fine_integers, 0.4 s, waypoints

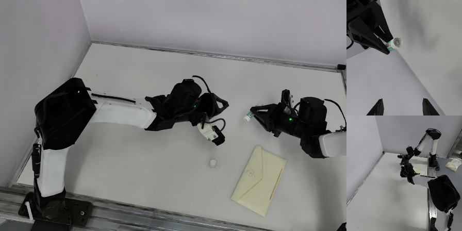R 380 -158 126, 53 77 -34, 1 40 92, 18. L 350 -42 160, 55 -71 -44, 3 54 -84, 47. Camera -215 9 863, 59 10 -80, 16 -99 0
37986,-15805,12566,4275,22128,14429,1827,34971,-4163,16022,-3382,22743,-12477,4720

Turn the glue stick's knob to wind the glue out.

35070,-7885,13811,-3066,20157,10993,0,35046,4313,15786,-7358,26873,-12451,4800
